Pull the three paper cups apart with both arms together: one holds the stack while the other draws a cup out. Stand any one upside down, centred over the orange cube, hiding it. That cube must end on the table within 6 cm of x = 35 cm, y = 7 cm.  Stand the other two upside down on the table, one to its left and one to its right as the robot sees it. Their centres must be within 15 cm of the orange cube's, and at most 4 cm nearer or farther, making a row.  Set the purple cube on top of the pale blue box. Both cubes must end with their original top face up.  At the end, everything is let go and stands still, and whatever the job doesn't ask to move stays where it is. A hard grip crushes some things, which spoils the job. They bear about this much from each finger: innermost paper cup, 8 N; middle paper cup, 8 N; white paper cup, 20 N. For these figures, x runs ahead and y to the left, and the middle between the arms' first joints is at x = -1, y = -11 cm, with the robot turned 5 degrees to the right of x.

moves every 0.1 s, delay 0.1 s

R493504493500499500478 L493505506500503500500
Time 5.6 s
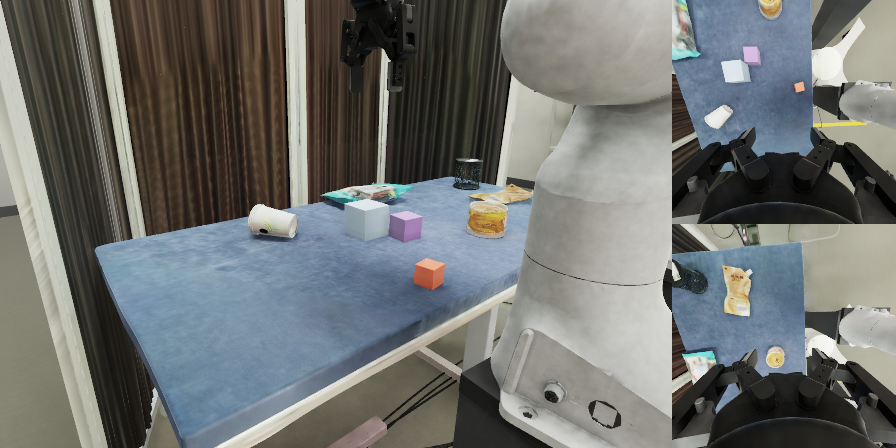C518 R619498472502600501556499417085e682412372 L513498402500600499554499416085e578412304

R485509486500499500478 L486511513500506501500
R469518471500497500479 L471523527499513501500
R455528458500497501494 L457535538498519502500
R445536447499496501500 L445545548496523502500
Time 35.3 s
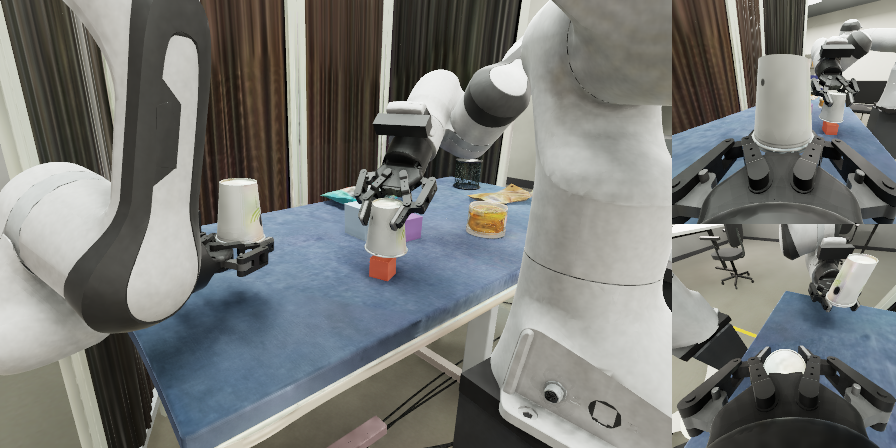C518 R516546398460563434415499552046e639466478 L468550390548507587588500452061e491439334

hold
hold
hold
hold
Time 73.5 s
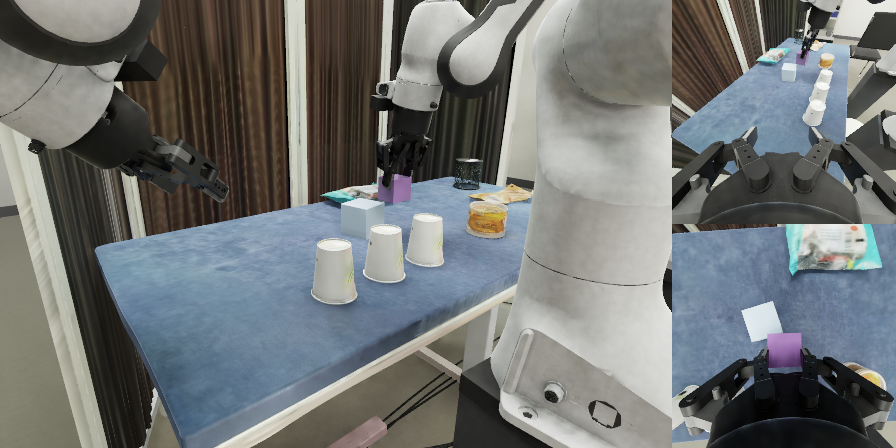C518 R530541454487597519583500556044e622414400 L457527370538563568588500452080e526410335

R459472512499494497500
R467500512500495496500
R476523511500496496500
R489536508500498496500
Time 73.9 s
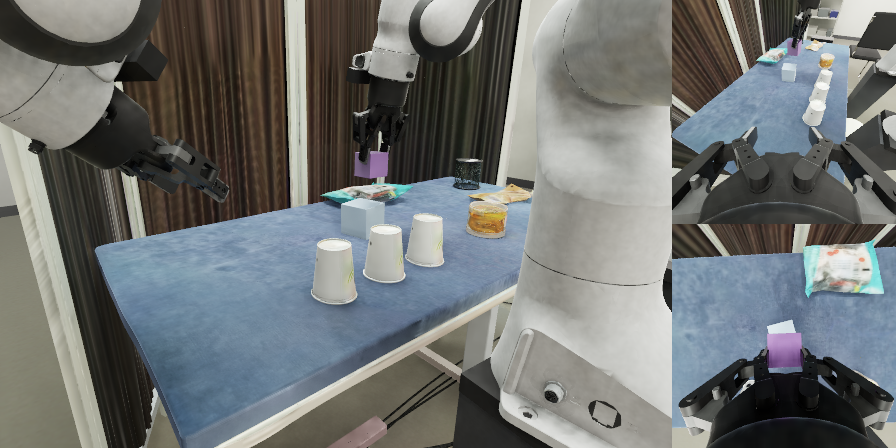C518 R518531456484597517580502560044e621415402 L457527370538563568588500452080e526410335

R498538506500499496500
R501528505
R502518504
R502505503
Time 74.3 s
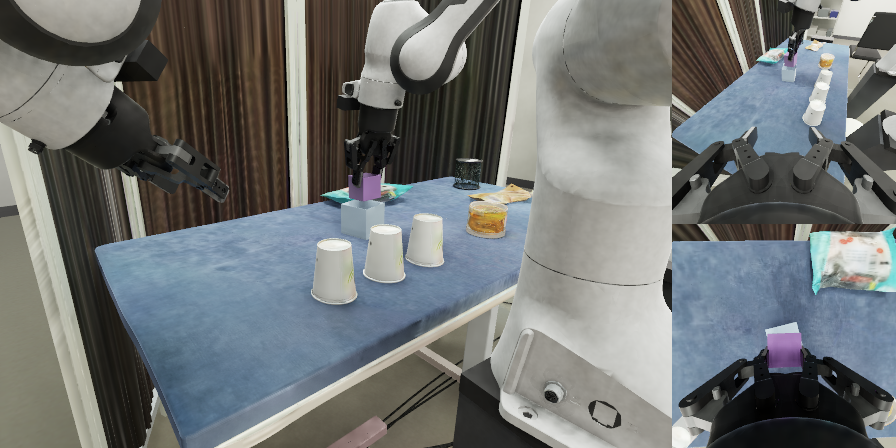C518 R516544457488598518580499560044e612422401 L457527370538563568588500452080e526410335

R503497502
R503492502
R503491501
R504492501
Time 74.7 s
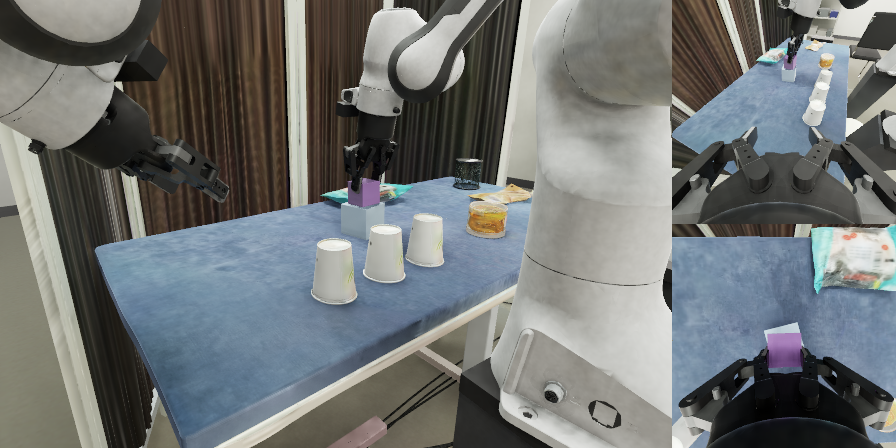C518 R515546457488598518580499560044e610423401 L457527370538563568588500452080e526410335

R504492501
R505493500
R505493499
R504494497
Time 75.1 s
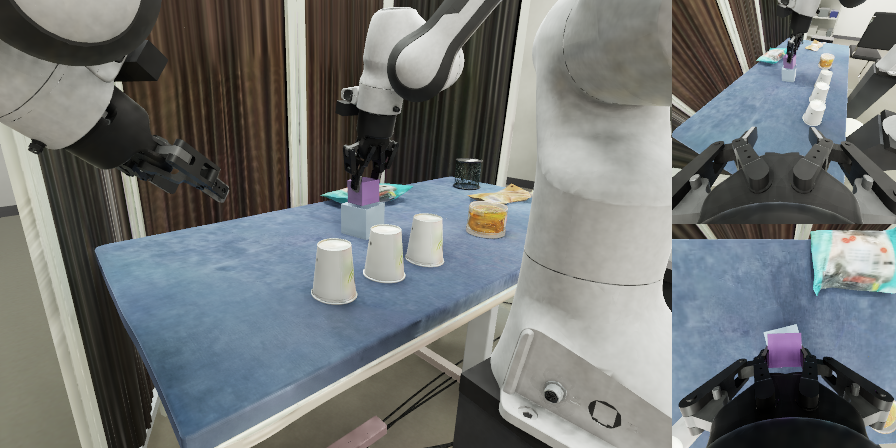C518 R515545458488598518580499561044e610423401 L457527370538563568588500452080e526410335

R505496496
R505498496
R505501497
R505502498
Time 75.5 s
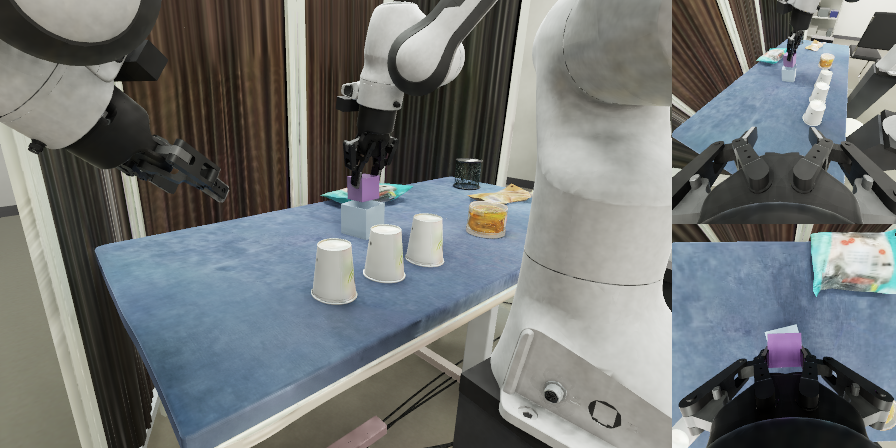C518 R515543458487598517580500561044e611422401 L457527370538563568588500452080e526410335

R503502499
R502501499
hold
hold
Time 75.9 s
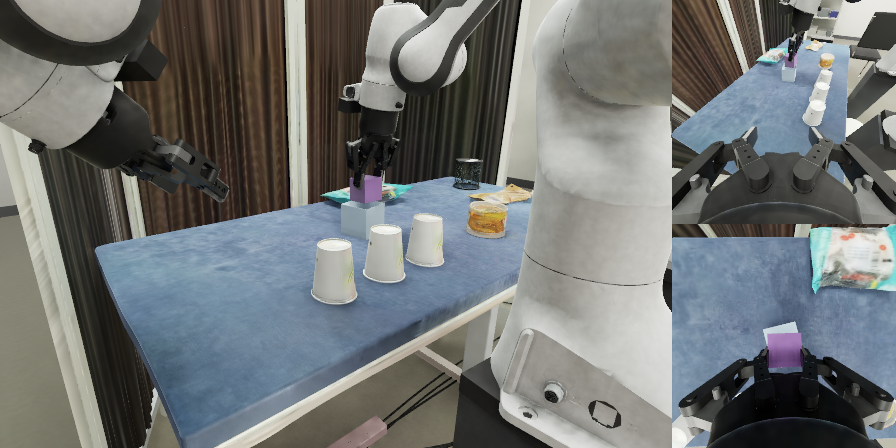C518 R516544457488598516580500561044e612422401 L457527370538563568588500452080e526410335

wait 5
R499501502501495500500
R498502502501491500500
R497503504501487501500
R497503505500485501500
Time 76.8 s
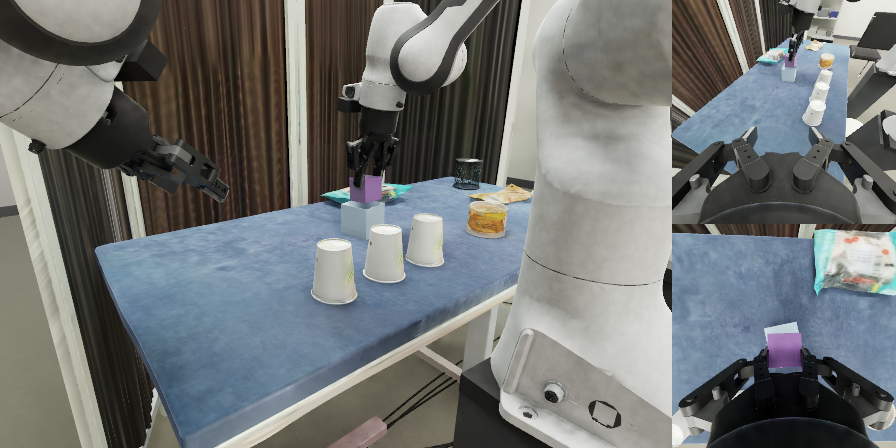C518 R516544457488598516576499565044e612422402 L457527370538563568588500452080e526410335

R497504506500486501500
R498504505499489501500
R497505504499493501500
R497507502500496501500
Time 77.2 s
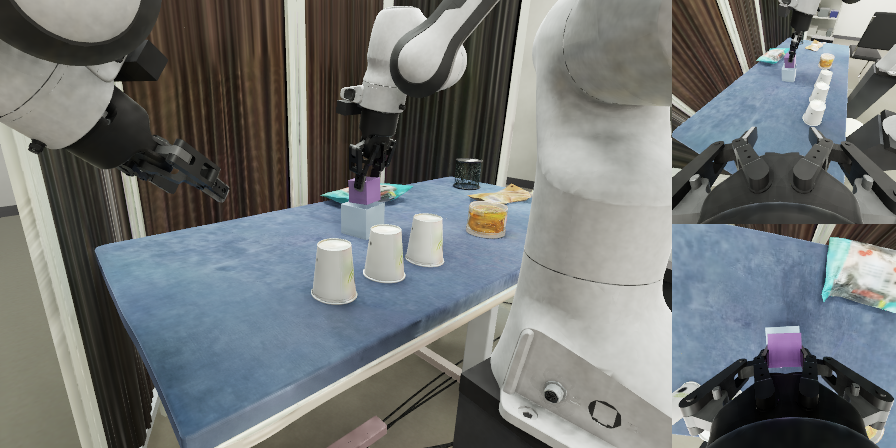C518 R516545458486598514566498575044e612422404 L457527370538563568588500452080e526410335

R497506501
R497505501
R497504502500500502527
R497504503500501501527
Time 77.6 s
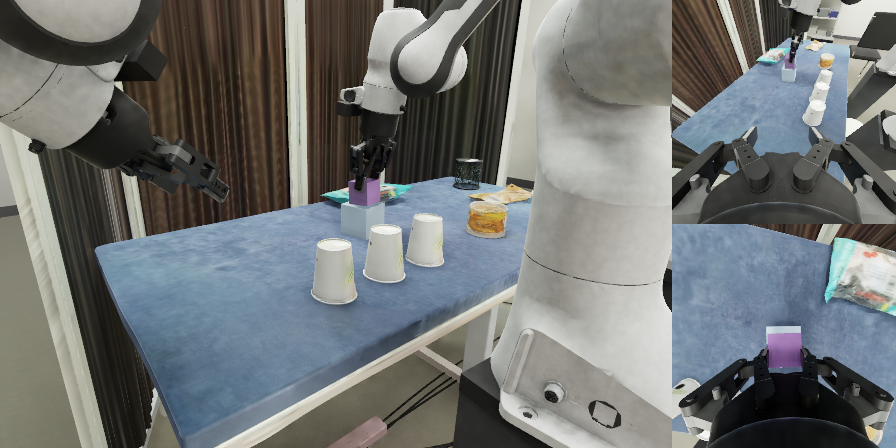C518 R516546458485598514564499577044e612422405 L457527370538563568588500452080e526410335

R498504503500501501525
R498504503500501501513
R498493502
R498483502
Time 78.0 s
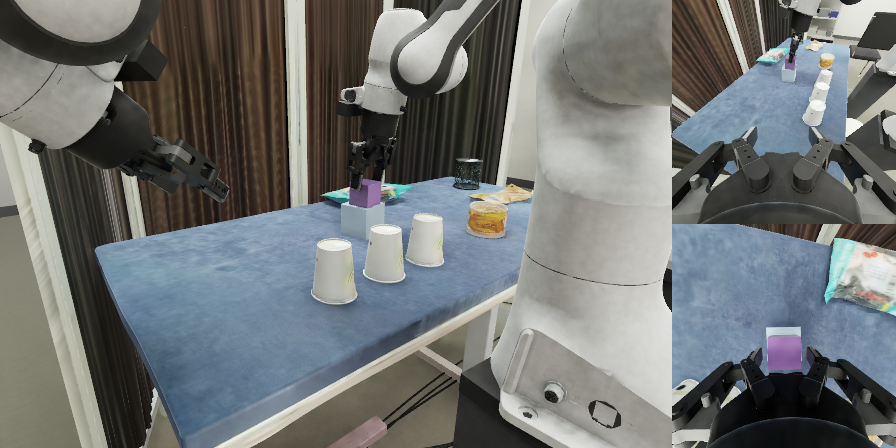C518 R516546458484598514565500576070e612421405 L457527370538563568588500452080e526410335

R499464501
R501447501
R514439504
R526439506
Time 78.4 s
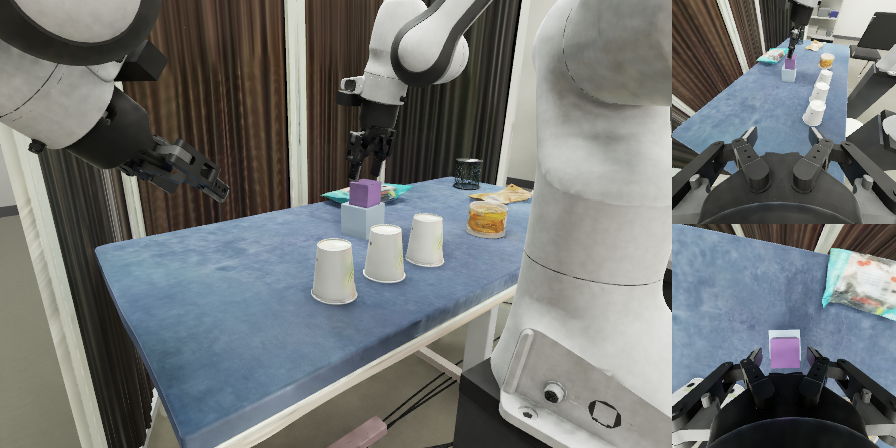C518 R515539459482598513564501576070e615419405 L457527370538563568588500452080e526410335

R536451508
R543464507500501497500
R540478503500501497500
R534486501501502497500
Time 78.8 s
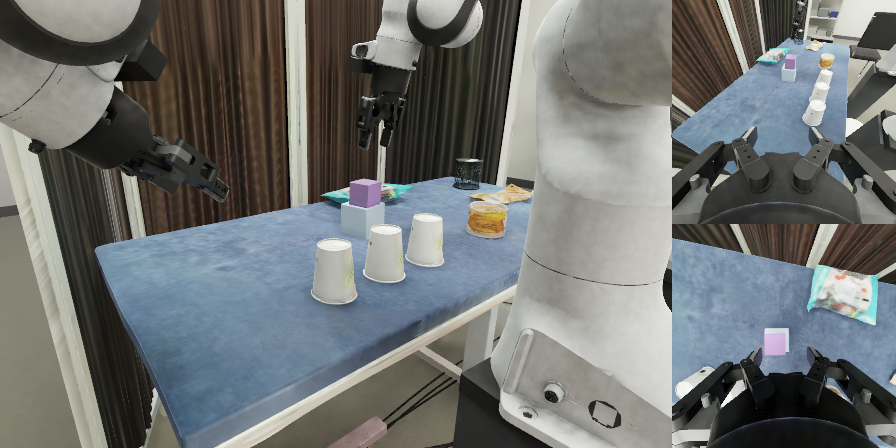C518 R521524463481597513564502577070e626412407 L457527370538563568588500452080e526410335

R523492498501502497500
R515495497501502497500
R509497497501502497500
R507497499502502497500
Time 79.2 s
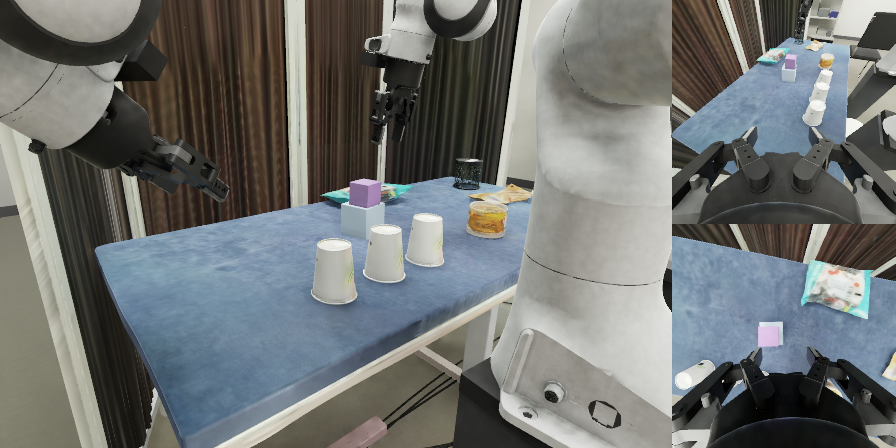C518 R526522463482598512564503577070e632410408 L457527370537563568588500452080e526410335

R507497500502502497500
R507496500502502497500
R506496500501501498500
R505496500
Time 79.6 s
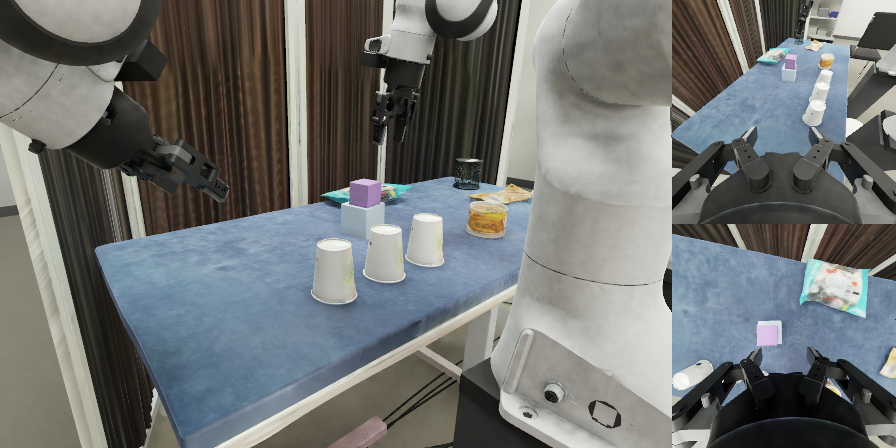C518 R527522463483598513564501577070e632410408 L457527370537563568588500452080e526410335

R503497500
R502498500
hold
hold
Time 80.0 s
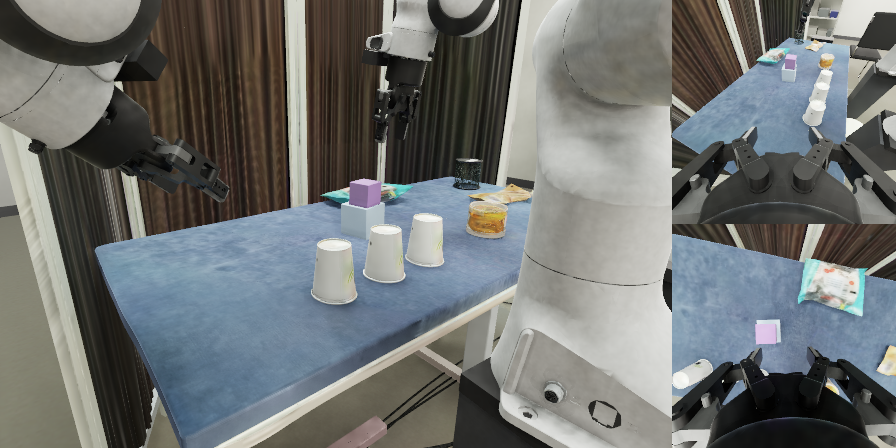C518 R528521463484598513565500576070e633409408 L457527370537563568588500452080e526410335

hold
hold
hold
hold
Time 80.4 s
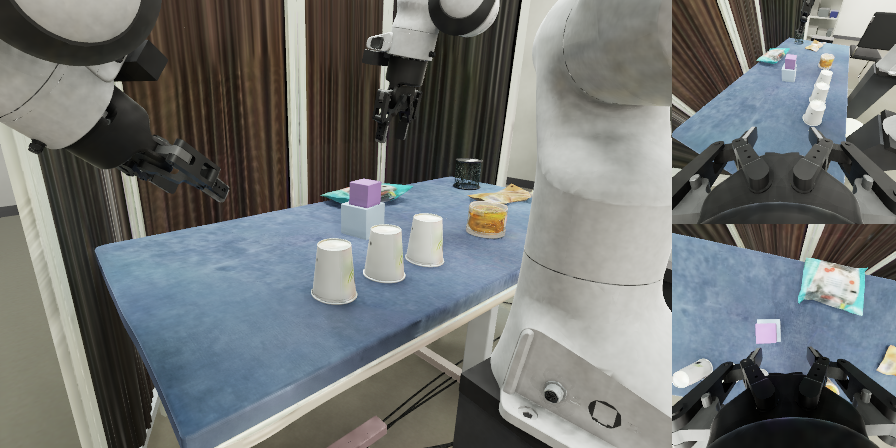C518 R528521463484598513564500576070e634409408 L457527370537563568588500452080e526410335

hold
hold
hold
hold
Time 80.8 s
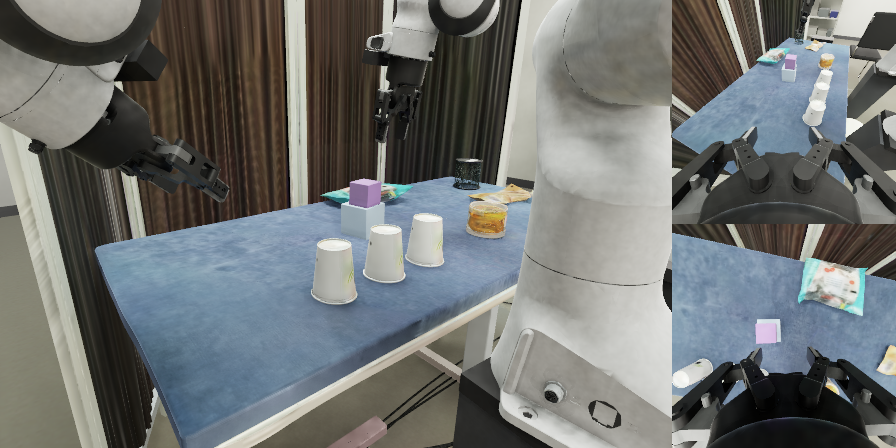C518 R528521462484598513564500576070e634409408 L457527370537563568588500452080e526410335

hold
hold
hold
hold
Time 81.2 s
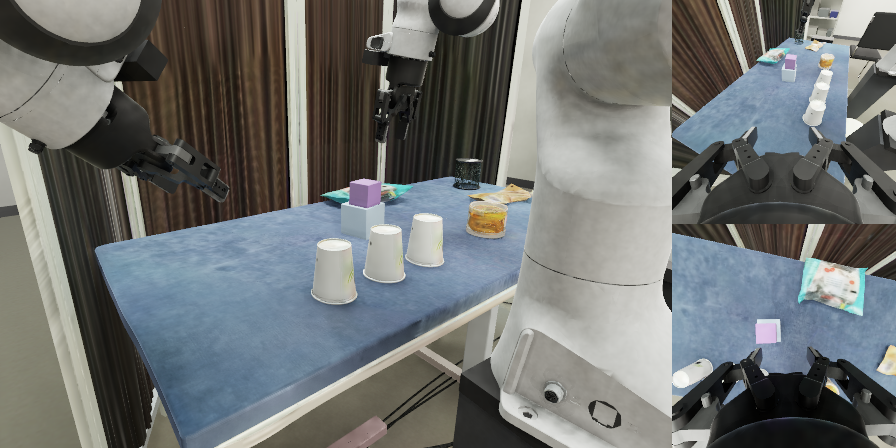C518 R528521462484598513564500576070e634409408 L457527370537563568588500452080e526410335

done
